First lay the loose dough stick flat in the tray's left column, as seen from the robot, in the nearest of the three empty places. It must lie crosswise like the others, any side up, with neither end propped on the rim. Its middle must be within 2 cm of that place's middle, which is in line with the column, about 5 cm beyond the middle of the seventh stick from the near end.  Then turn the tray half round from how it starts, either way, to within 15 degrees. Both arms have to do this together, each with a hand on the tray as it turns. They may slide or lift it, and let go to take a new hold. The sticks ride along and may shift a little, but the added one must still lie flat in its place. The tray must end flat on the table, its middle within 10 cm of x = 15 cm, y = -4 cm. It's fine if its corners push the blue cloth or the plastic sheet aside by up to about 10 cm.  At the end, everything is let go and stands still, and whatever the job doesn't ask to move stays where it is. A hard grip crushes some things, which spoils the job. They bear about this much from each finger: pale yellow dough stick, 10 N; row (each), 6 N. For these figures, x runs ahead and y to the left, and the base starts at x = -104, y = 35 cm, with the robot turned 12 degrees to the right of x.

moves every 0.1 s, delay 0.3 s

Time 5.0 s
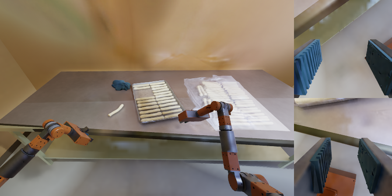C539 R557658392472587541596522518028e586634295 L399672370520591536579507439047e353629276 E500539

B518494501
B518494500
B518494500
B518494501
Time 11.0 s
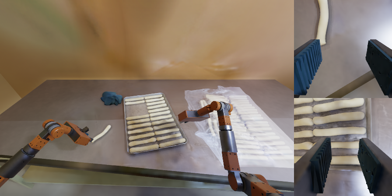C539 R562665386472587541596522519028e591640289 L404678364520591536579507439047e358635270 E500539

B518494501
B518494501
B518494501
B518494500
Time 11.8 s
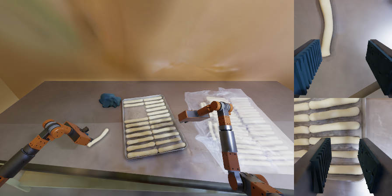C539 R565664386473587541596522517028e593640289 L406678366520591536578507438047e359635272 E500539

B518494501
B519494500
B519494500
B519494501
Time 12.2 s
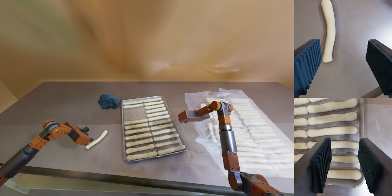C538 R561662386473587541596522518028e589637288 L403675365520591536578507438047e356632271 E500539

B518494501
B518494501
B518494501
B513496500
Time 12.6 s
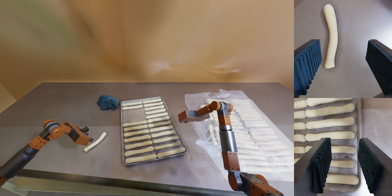C539 R564663387472587541596522519028e594639290 L406676364520591536579507440047e360633269 E500539

B509497500
hold
hold
hold
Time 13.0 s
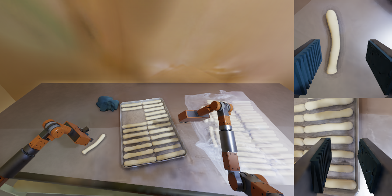C539 R559664388472587541596522519028e588640291 L401678366520591536579507439047e355634272 E500539

hold
L499501504e504502501
L495504511502500500500e516511499
L492509517504500500500e531520496
L490517517503499500500e544526495
L490527509e552527493
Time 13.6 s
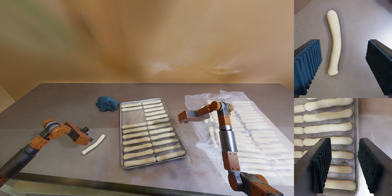C539 R559664388472587541596522519028e588640291 L400678367520591537579508439047e357636271 E500539

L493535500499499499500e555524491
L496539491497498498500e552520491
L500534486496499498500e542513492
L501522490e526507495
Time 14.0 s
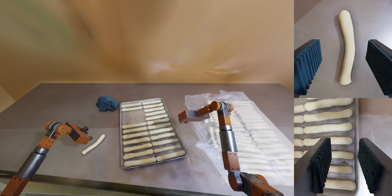C539 R559664388472587541596522519028e588640291 L395687373518590540579511440047e375645269 E500539

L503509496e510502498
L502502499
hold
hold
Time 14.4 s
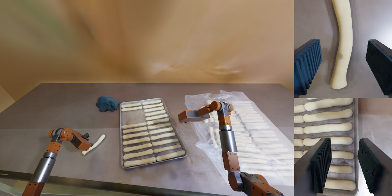C539 R559664388472587541596522519028e588640291 L394699369520591537580507440047e390651266 E500539

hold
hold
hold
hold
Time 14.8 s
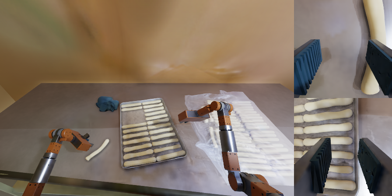C539 R559664388472587541596522519028e588640291 L395699368520591537580507440047e390651266 E500539

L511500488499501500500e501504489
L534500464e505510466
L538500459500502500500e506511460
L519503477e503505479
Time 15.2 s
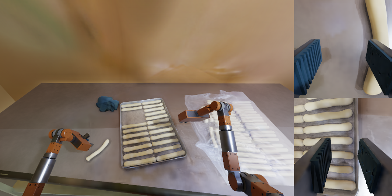C539 R559664388472587541596522519028e588640291 L395699368519591537580507440047e391651265 E500539

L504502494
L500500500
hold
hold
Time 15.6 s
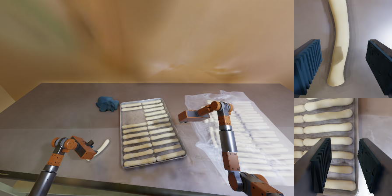C539 R559664388472587541596522519028e588640291 L406699356521591536578506438047e392654254 E500539

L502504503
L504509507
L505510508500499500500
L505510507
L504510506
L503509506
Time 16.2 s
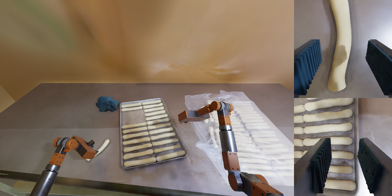C539 R559664388472587541596522519028e588640291 L407702358520591536579507439047e393654255 E500539

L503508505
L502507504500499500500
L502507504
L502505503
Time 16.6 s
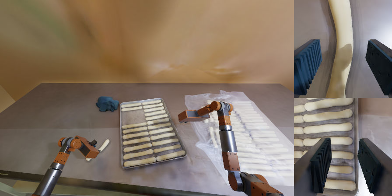C539 R559664388472587541596522519028e588640291 L408706360520591536580506440047e394654257 E500539

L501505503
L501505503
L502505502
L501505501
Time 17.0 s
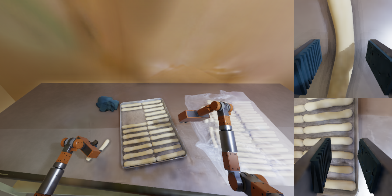C539 R559664388472587541596522519028e588640291 L409709362520591536580506440047e396654258 E500539

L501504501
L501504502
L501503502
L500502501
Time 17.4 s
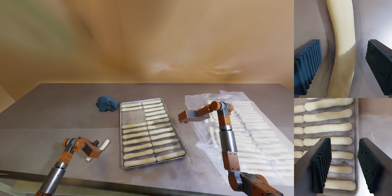C539 R559664388472587541596522519028e588640291 L410711363520591536580506441047e396654258 E500539

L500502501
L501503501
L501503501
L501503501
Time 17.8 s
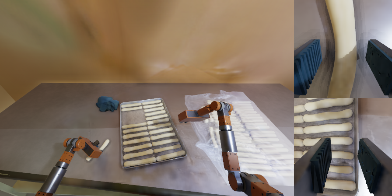C539 R559664388472587541596522519028e588640291 L410712363520591536580506441047e396654259 E500539

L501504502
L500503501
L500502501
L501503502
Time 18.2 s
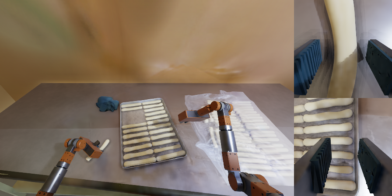C539 R559664388472587541596522519028e588640291 L410713364520591536580506441047e397654259 E500539

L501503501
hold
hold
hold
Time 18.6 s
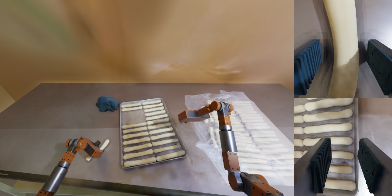C539 R559664388472587541596522519028e588640291 L410715364520591536580506441047e397654259 E500539

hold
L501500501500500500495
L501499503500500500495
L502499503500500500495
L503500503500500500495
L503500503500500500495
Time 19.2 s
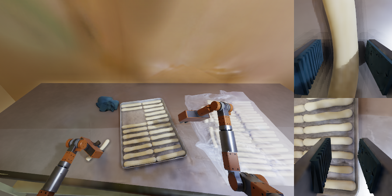C539 R559664388472587541596522519028e588640291 L411715365520591536580506441044e397654260 E500539

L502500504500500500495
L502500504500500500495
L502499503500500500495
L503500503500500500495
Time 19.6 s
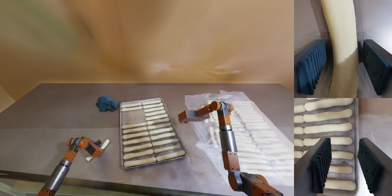C539 R559664388472587541596522519028e588640291 L412715366520591536580507440037e398654261 E500539

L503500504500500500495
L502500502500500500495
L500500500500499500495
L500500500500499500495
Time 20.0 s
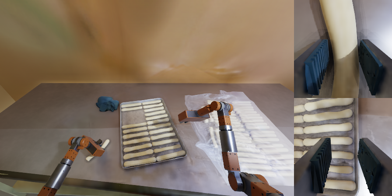C539 R559664388472587541596522519028e588640291 L413715367520591536580507440031e398653262 E500539

hold
L500499501500500500508
hold
L500497500
